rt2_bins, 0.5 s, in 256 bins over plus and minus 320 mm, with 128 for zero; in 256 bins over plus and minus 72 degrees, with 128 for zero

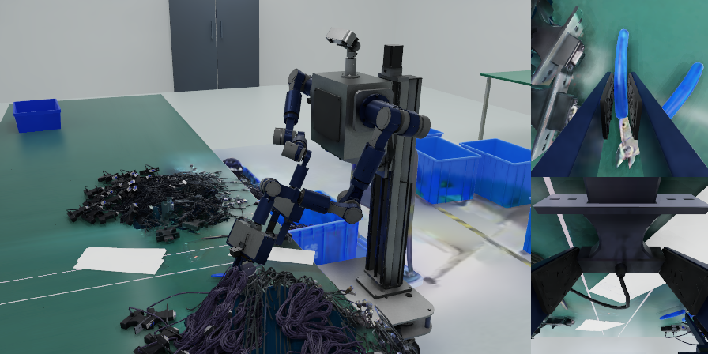R 351 147 34, 41 4 -91, -8 100 1, 74. L 569 370 28, 48 15 -87, 30 -95 0, 13. Camera 938 1682 857, -32 -88 -34, -94 34 0

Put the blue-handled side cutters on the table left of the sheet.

0 128 128 124 128 128 128 0 128 127 125 128 128 129 169
